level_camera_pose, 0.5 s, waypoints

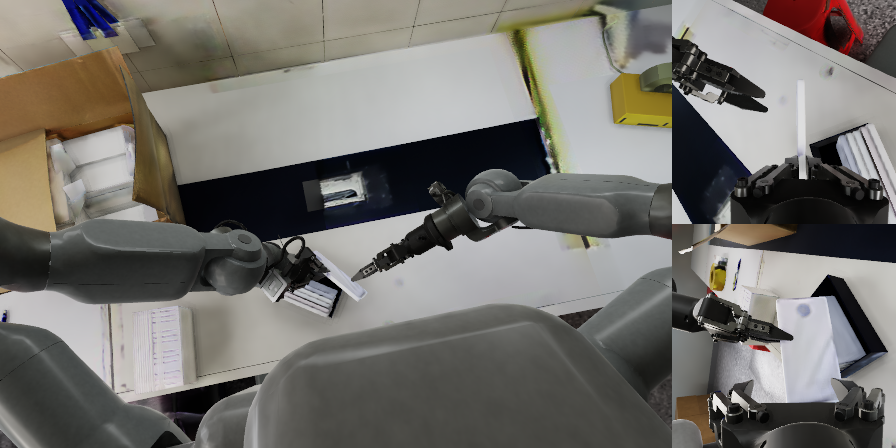R 53 885 151, -77 51 -39, 40 85 33, 89. L -21 910 162, 52 85 9, -57 42 -70, 10. Camera 1081, 0 96 28, 100 0 0
R513721288423551461540585533089 L495727290552585509443542430010

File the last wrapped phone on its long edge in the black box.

R513721288423551461541585533089 L479740294537593507463521409000
